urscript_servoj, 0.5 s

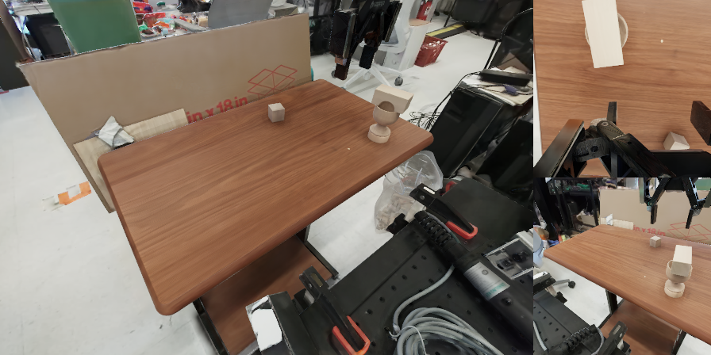R joints -1 14 -11 -123 4 138 -23, 556 -112 132, 0 1 -100, -14 99 1, 71. Camera 256 276 321, 59 -40 -70, -55 -83 1
servoj([-0.0199, 0.2478, -0.1871, -2.1522, 0.0717, 2.4148, -0.3935])
rq_move(49)

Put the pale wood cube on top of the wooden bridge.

servoj([0.0512, 0.4621, -0.1647, -1.9111, 0.0811, 2.3768, -0.1229])
